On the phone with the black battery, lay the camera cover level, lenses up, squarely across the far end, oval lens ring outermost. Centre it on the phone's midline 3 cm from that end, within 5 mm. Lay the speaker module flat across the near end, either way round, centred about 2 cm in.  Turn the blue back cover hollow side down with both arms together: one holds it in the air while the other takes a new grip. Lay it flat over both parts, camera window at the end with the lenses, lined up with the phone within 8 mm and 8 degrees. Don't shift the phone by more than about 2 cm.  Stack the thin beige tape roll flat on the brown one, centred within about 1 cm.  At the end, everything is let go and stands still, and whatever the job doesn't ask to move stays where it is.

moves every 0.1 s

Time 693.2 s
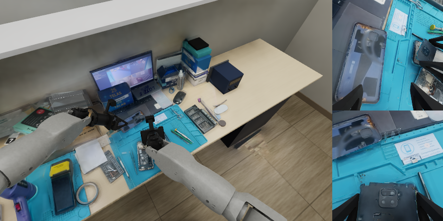C554 R481695356485569571598500521068e567646242 L446682362569567529565462434060e381604250 E500553

R495498487498500500490 L501501503501501504500
R491499475497501499490 L503502506503502507508
R488499467496502499490 L505502508503503509508
R486499471496501501490e483507472 L506500507502502507500
R484500470496500501490e480507470 L509500509503503508508
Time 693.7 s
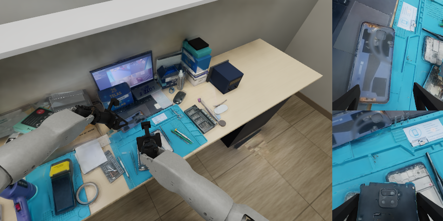C554 R477693345487572568598499519068e564649234 L445684365561573530567472431067e381603252 E500553

R486500468495502500490 L508503509504504511508
R485500470496501500490 L509503509504504510505
R487502479497501500490 L511501511504504511509
R490505486e483501483 L509504513505505515508
R494507496498500500490e483500489 L511504513505505514510
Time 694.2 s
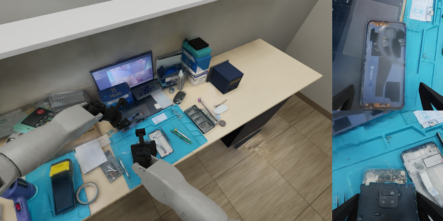C554 R472693335490575566599499516068e556650224 L446687370543584533566496425083e384603257 E500553

R493510500 L513504513505504511507
R495510502 L509507509503503507506
R499505505 L507509504501502504500
R500501505 L503509503501501503500
R500500504 L502508501
